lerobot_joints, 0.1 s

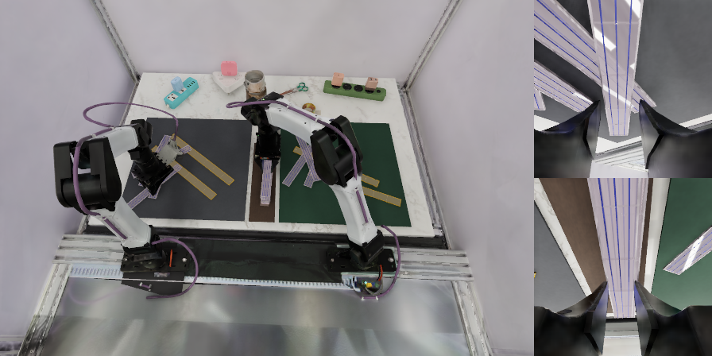R joints 39 128 109 -72 1 45, 297 -26 53, -1 -1 -100, -9 -100 1, 27. L joints 8 96 55 -50 -1 51, 239 367 18, -3 0 -100, -68 -74 2, 40. Camera -199 -35 866, 49 1 -87, 1 -100 -1
{"right_j1.pos": 39.0, "right_j2.pos": 128.4, "right_j3.pos": 108.7, "right_j4.pos": -71.8, "right_j5.pos": 1.1, "right_j6.pos": 45.3, "right_grip.pos": 32, "left_j1.pos": 8.1, "left_j2.pos": 96.3, "left_j3.pos": 54.9, "left_j4.pos": -49.7, "left_j5.pos": -0.6, "left_j6.pos": 50.9, "left_grip.pos": 47}

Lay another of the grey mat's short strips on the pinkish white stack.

{"right_j1.pos": 39.0, "right_j2.pos": 128.4, "right_j3.pos": 108.7, "right_j4.pos": -71.8, "right_j5.pos": 1.1, "right_j6.pos": 45.3, "right_grip.pos": 27, "left_j1.pos": 8.1, "left_j2.pos": 96.3, "left_j3.pos": 54.9, "left_j4.pos": -49.7, "left_j5.pos": -0.6, "left_j6.pos": 50.9, "left_grip.pos": 45}
